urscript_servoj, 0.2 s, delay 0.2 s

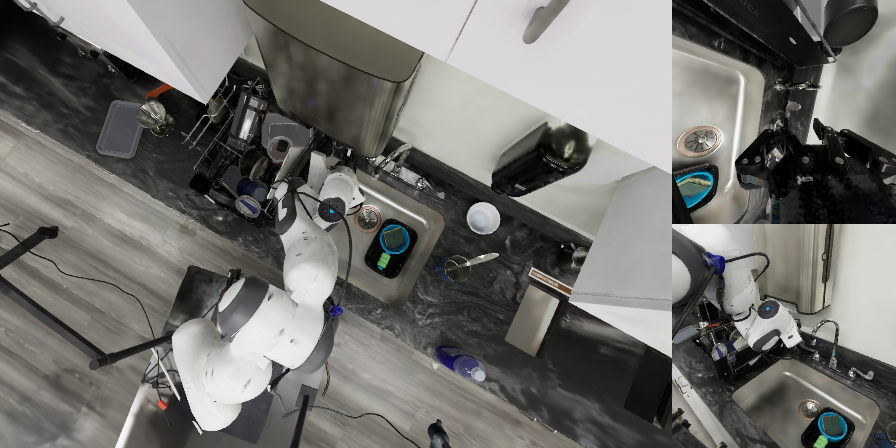R joints -49 36 37 -125 1 196 58, 701 -144 309, 70 6 -71, 71 3 71, 48. Camera 304 -224 1346, 16 5 -99, 31 -95 0
servoj([-0.8592, 0.6346, 0.6435, -2.1731, 0.0236, 3.4158, 1.0059])
rq_move(115)

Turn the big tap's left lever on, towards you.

servoj([-0.7202, 0.7595, 0.5376, -2.0225, 0.0307, 3.4178, 0.9987])
rq_move(129)
